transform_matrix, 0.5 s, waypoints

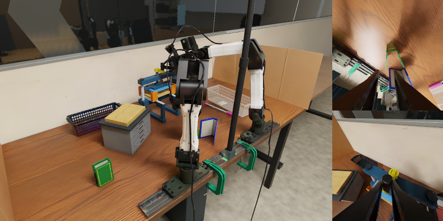R 499 -27 315, 78 50 -38, 53 -85 -2, 18. L 164 61 150, 0 0 -100, 70 -72 0, 33. Camera -414 679 646, 69 -55 -47, -62 -78 -1
right matrix: 0.333 0.528 0.781 0.499 0.182 -0.849 0.496 -0.027 0.925 -0.023 -0.379 0.315; gripper: 0.018
left matrix: 0.716 0.698 -0.004 0.164 0.698 -0.716 -0.005 0.061 -0.006 0.001 -1.000 0.150; gripper: 0.033

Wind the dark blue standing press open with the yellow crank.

right matrix: 0.333 0.463 0.821 0.540 0.168 -0.886 0.432 -0.075 0.928 -0.006 -0.373 0.321; gripper: 0.000
left matrix: 0.716 0.698 -0.005 0.164 0.698 -0.716 -0.004 0.061 -0.006 0.000 -1.000 0.150; gripper: 0.032
